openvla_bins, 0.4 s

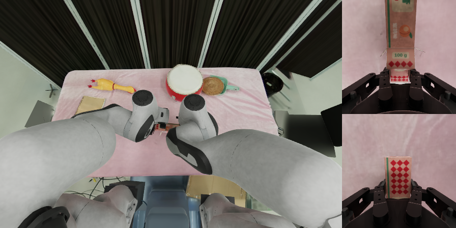R 73 81 781, -1 37 93, -9 93 -37, 44. L -98 66 790, -1 37 93, -9 92 -37, 35. Camera 857, 1 -37 -93

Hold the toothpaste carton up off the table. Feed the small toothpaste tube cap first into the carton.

128 128 128 128 128 128 13 131 127 128 128 128 128 1
